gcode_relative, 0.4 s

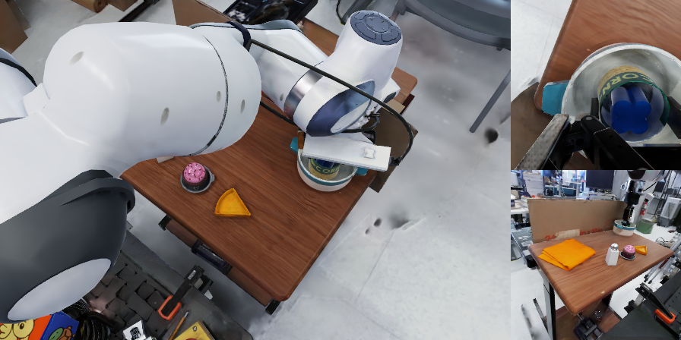R 698 -166 55, -2 1 -100, -49 87 2, 64. Camera 300 -309 792, 34 28 -90, 65 -76 0

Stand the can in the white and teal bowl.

G91 G1 X0.2 Y0.1 Z-0.4 A0.0 B0.0 C0.0 S24.3
